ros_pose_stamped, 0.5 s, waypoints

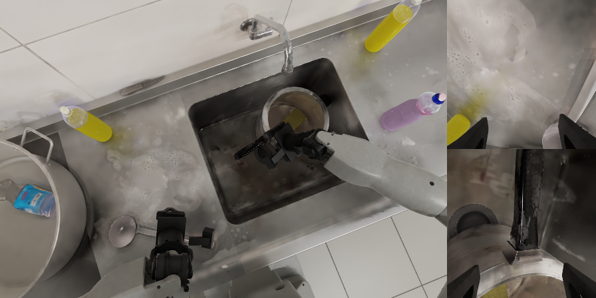R 511 -220 237, 32 33 -89, 87 28 41, 69. L 387 152 405, 41 5 -91, -83 42 -36, 58. Camera 400 1 1197, 15 -6 -99, -34 -94 0
right_pose: {position: {x: 0.5108, y: -0.2196, z: 0.2371}, orientation: {x: 0.555, y: 0.798, z: 0.231, w: 0.039}}
right_gripper: {position: 0.0685}
left_pose: {position: {x: 0.3867, y: 0.1516, z: 0.4050}, orientation: {x: -0.530, y: 0.821, z: -0.093, w: 0.192}}
left_gripper: {position: 0.0581}

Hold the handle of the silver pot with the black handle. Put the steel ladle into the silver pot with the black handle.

right_pose: {position: {x: 0.4964, y: -0.1888, z: 0.2273}, orientation: {x: 0.560, y: 0.769, z: 0.301, w: 0.067}}
right_gripper: {position: 0.0688}
left_pose: {position: {x: 0.2888, y: 0.0994, z: 0.3861}, orientation: {x: -0.492, y: 0.869, z: -0.050, w: 0.029}}
left_gripper: {position: 0.0598}
